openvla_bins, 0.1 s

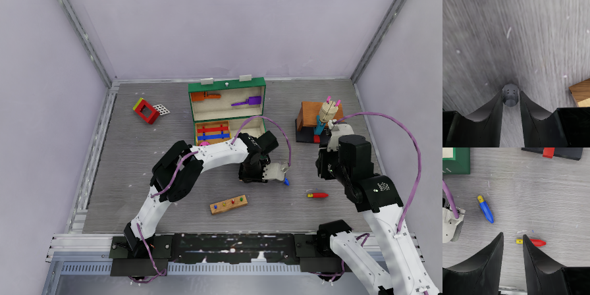R 307 47 818, -6 -34 94, 99 -10 3, 22. L 101 119 1011, 26 53 80, -22 84 -49, 18. Camera 955, -2 -50 -87

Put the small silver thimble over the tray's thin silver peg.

128 128 128 128 128 128 63 127 122 118 128 128 128 0
